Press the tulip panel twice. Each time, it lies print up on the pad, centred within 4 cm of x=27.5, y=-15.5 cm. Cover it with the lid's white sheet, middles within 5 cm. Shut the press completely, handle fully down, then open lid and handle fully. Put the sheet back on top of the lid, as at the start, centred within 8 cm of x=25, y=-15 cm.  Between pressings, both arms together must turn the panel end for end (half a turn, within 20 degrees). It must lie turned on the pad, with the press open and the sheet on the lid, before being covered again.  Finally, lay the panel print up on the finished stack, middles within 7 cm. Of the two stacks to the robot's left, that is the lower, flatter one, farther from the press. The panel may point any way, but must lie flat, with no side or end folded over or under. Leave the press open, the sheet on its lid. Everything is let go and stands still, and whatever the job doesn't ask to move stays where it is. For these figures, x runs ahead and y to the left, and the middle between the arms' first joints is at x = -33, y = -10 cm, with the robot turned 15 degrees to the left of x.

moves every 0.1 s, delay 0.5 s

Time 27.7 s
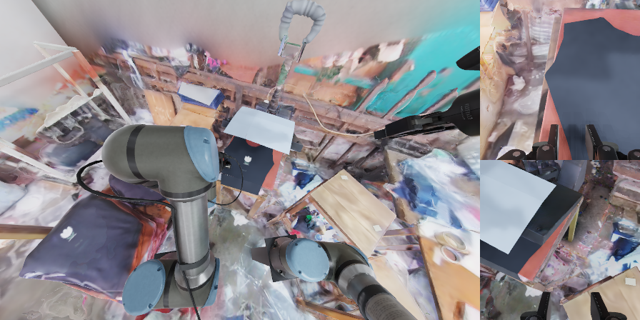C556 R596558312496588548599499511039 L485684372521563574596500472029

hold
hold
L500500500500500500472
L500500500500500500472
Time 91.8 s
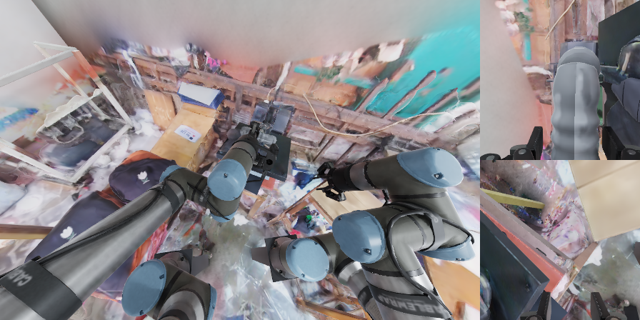C556 R585623306494595531520531407040 L521596346534539585485592464059

R499508499499504501500 L498515495503500499500
R498508499499504502500 L498515495504500499500
R498508500499504502500 L498515496503500499500
R499508499499505502500 L497516496504500499500
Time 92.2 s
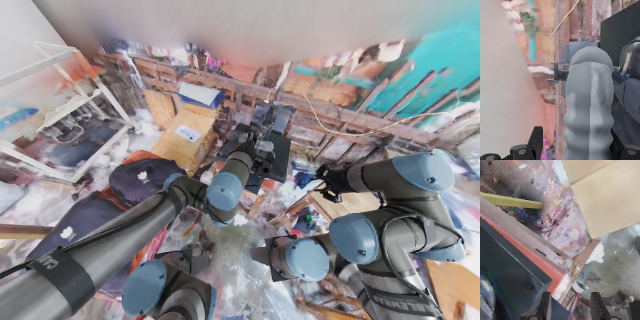C556 R585626306493595531514531406040 L520602344535535587487594468059

R499508500499504502500 L498515496503500498500
R499507499499504502500 L498516496503501498500
R498508499499504502500 L498516496503501498500
R499508499499505502500 L498517497504500499500
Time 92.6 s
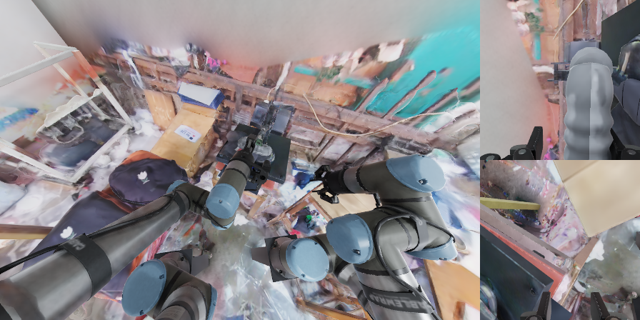C556 R584628306493595530509531405040 L520606343535531588488595472059

R499508500500504501500 L498515497503500499500
R499507500500504502500 L498515497502500499500
R498508499499504502500 L498515496502500499500
R499508499499505502500 L499517497
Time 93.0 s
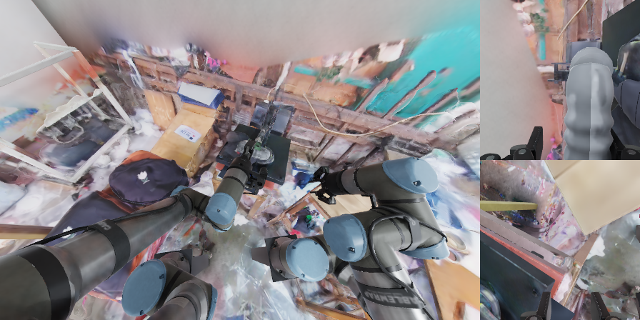C556 R584631305492595529503530404040 L519612341536526589490597476059

R499508499499505502500 L498516497502500500500
R499508500499504502500 L498516497
R498508499499504502500 L498516497502500499500
R498509499499504502500 L499516498
